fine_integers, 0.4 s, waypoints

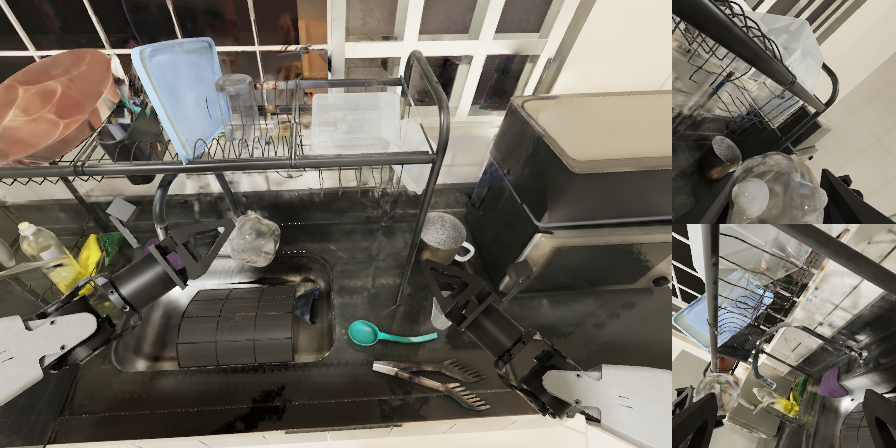R 449 -97 340, 78 62 9, 35 -31 -88, 89. L 470 216 425, 67 -73 10, -56 -42 72, 52. Base. Head 0 49. Camera 158 59 786, 66 -1 -75, -1 -100 0
44851,-9678,33988,-15515,3293,-10972,8902,47026,21554,42498,15964,-174,12068,5193,0,0,0,0,8523

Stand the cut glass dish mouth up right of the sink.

43049,3,30616,-13843,4297,-8399,8988,47863,13210,36069,13289,1171,10683,4195,0,0,1,0,8513
